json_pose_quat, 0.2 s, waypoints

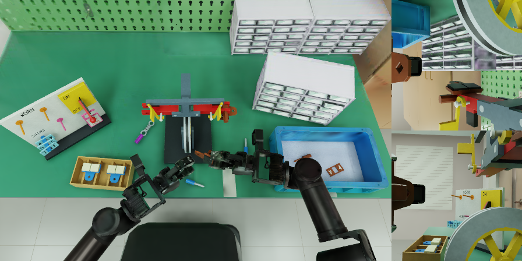R 401 -63 213, 12 99 3, 1 3 -100, 70. L 389 -6 216, 61 -79 -1, -2 -3 100, 89. Camera 138 -19 990, 43 1 -90, 2 -100 0
{"right": {"position": [0.401, -0.063, 0.213], "rotation": [0.715, -0.696, 0.040, -0.047], "gripper": 0.070}, "left": {"position": [0.389, -0.006, 0.216], "rotation": [0.661, 0.677, 0.220, 0.238], "gripper": 0.089}}

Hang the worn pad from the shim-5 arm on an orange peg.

{"right": {"position": [0.401, -0.062, 0.213], "rotation": [0.716, -0.695, 0.040, -0.046], "gripper": 0.029}, "left": {"position": [0.398, -0.021, 0.214], "rotation": [0.664, 0.675, 0.219, 0.235], "gripper": 0.090}}
